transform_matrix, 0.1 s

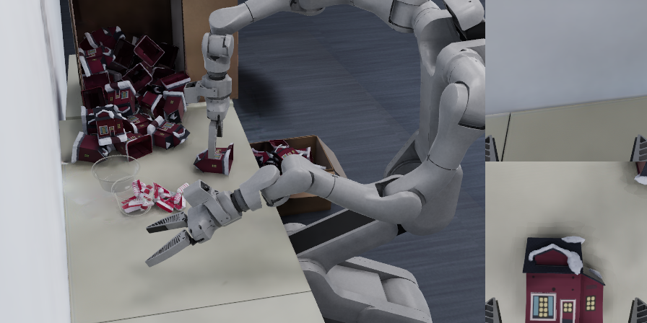R 320 -289 84, 3 -1 -100, -24 -97 0, 114. L 503 241 137, 88 3 -48, 1 -100 -3, 119. Base. Camera 388 1670 1333, -6 -83 -56, -100 8 0
right matrix: 0.971 -0.236 0.030 0.320 -0.236 -0.972 -0.008 -0.289 0.031 0.001 -1.000 0.084; gripper: 0.114
left matrix: 0.476 0.015 0.879 0.503 -0.022 -0.999 0.029 0.241 0.879 -0.033 -0.475 0.137; gripper: 0.119
base: 0.000 0.000 0.000

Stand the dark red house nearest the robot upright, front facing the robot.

right matrix: 0.971 -0.237 0.032 0.321 -0.237 -0.971 -0.002 -0.288 0.032 -0.006 -0.999 0.078
left matrix: 0.474 0.015 0.880 0.503 -0.022 -0.999 0.029 0.241 0.880 -0.033 -0.474 0.137
